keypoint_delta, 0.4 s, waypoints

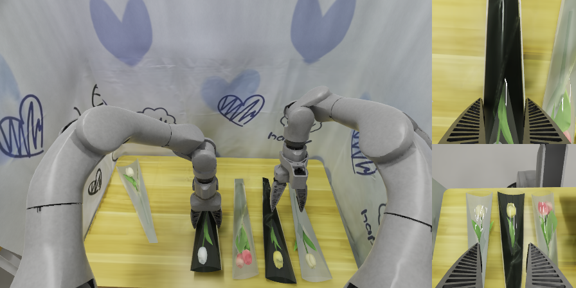R 237 768 474, 2 96 -29, -100 3 3, 86. L -40 867 465, -1 99 -13, 100 1 2, 77. Camera 937, 0 70 72, 100 1 0

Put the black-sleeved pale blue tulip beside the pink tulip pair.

R500500500505500500496500501 L506508497495501498504501505
